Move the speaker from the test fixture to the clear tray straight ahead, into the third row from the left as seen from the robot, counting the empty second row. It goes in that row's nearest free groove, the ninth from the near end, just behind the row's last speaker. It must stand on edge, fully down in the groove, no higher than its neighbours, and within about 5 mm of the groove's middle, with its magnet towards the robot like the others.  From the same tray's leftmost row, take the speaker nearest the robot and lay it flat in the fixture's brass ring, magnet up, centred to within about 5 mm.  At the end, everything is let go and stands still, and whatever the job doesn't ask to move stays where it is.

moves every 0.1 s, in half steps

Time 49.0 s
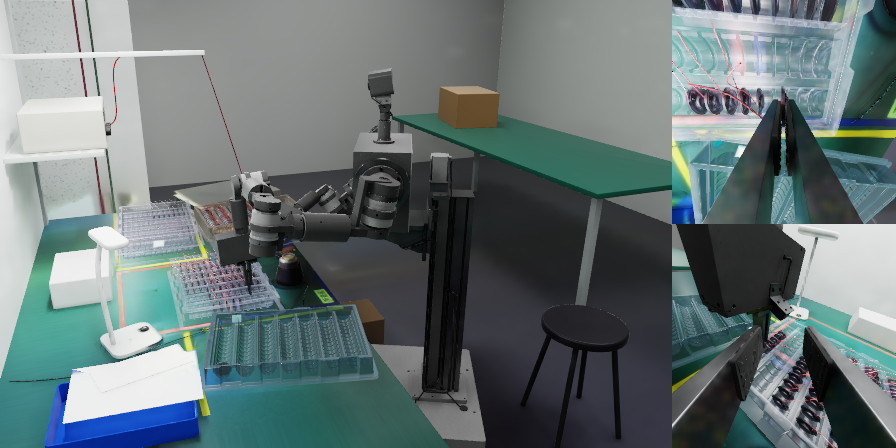C520 R445670678441530425420483557033e497670799 L439694655510599509591488540002e462615589 E500510

L541486560539470450500e501552490
L540468574552464442500e505562487
L527446578560462439500e508568483
L505428568562464443500e511566487
L488424552557468452500e513558489
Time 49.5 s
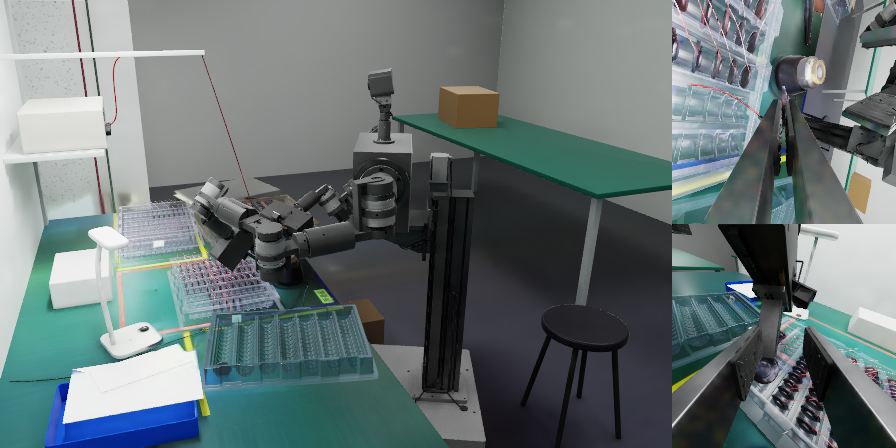C520 R445670678441530425420483557033e497670799 L444681673543566561554427541002e464630585 E500510

L477434533546474463500e511544491
L482458516530482477500e507528493
L494484505511494491500e504510496
hold
hold
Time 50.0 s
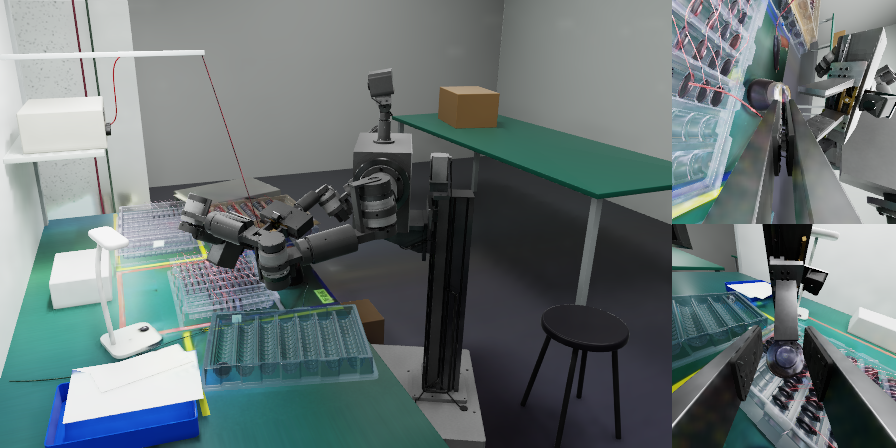C520 R445670678441530425420483557033e497670799 L441674676544548576539414532002e465636584 E500510

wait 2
R498500502
R498502502
R498502502
R498504504
R498502502
R498502502
R498504502
